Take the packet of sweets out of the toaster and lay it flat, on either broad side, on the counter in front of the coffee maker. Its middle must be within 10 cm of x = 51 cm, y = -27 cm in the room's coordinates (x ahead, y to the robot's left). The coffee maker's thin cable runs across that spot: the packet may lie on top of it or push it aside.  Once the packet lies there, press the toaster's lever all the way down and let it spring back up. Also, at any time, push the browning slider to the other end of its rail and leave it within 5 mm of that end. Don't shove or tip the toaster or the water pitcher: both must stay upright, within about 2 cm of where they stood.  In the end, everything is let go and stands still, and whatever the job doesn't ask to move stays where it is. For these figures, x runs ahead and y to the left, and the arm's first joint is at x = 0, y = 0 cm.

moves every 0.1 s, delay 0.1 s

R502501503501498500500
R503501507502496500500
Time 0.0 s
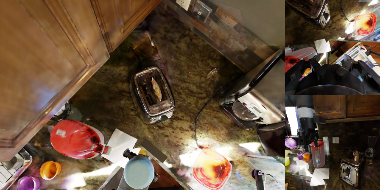C578 R500737236502600502577500436085

R508503516505491499500
R511505524507486499500
R517509536511479498500
R521511545513474498500
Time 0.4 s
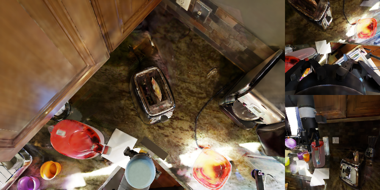C578 R502738240502600507582502443085

R526513553516468498500
R528514559518465497500
R530515563519462497500
R531515565520461497500
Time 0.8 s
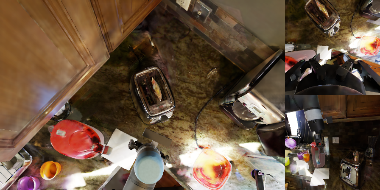C578 R508740254500598521594507467085

R532515566520461497500
R532516566520461497500
R531515564520462497500
R530515562519463497500
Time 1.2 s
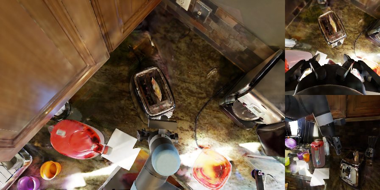C578 R515743268494594535600507496085

R527514556518466497500
R524512550516470497500
R519509539513477498500
R515507529509482498500
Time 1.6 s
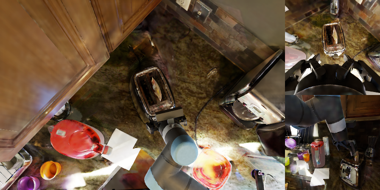C578 R522746283484587546596502528085

R510505519506489499500
R506503511503493500500
R503502506502497500500
R502502503
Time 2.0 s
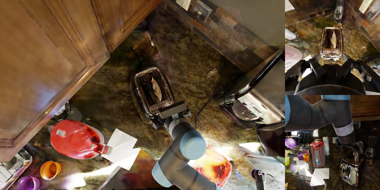C578 R524747287481585549593500537085

R501501501
hold
hold
hold
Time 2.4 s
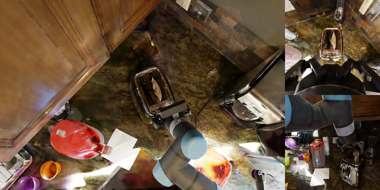C578 R525747288480585549593500537085

R500502499
R499502499
hold
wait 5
R498501506500500500479
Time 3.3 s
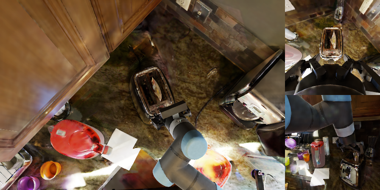C578 R525747288480585549593500537085

R497502511499500500479
R493506527499500499479
R489509541
R485512555498500499488
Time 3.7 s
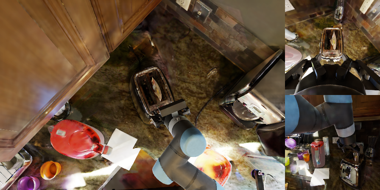C578 R523749291480585548593500537064

R482515564
R481519564498500499500
R482522562
R484526551
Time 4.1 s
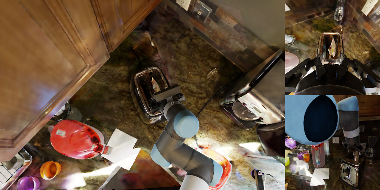C578 R520752304481586547593500537064

R487528541499500499500
R491525529499500499460
R494521520499500499460
R496514513500500500460
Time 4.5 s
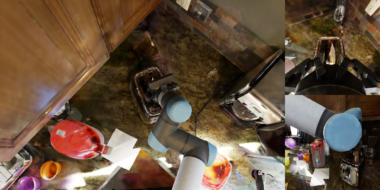C578 R516759314481587546593500537064

R498508508
R499503505500500500460
R500501503500500500460
R500499502500500500473
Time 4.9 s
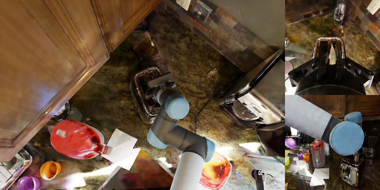C578 R516761316481587546593500537026

R500500502500500500476
R499500501500500500481
R499500501500500500481
R499500500500500500481
hold
R499495500
R499490500
R499469500
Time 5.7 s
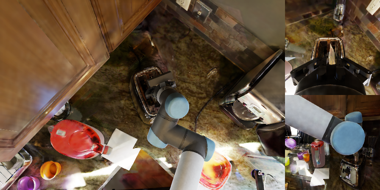C578 R516761317482587546593500537020

R500449500
R500427500
R500411500
R500416499
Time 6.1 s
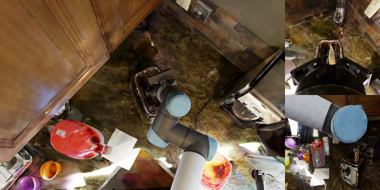C578 R515750317481587545593501537020

R500425499
R501446498
R501464498
R501478498
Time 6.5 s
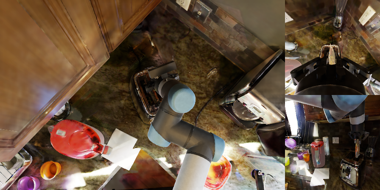C578 R515735317481587545593501537020

R501487499
R501491499
R501494499
R501496499
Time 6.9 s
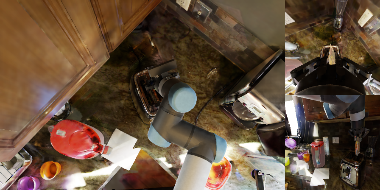C578 R515731317481587546593500537020

hold
hold
R501502500
R501502500
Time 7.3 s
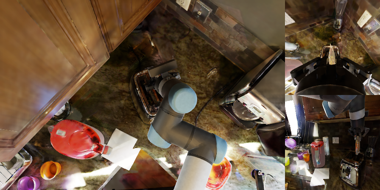C578 R515730316482587546593500537020

R500503500
R500503500
R500503500
R500502500
R500502500
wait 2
R505503496501499498490
R509505492502498495490
R523509480504496487490
R535512468507493480490
R550515455510491472490
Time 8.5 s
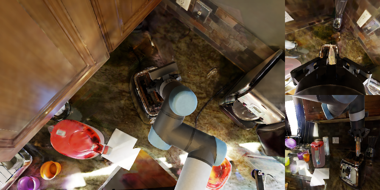C578 R518732315484587547592496539019

R561518445512488465490
R566525441514487462490
R568531439514486460490
R562545443514487460490
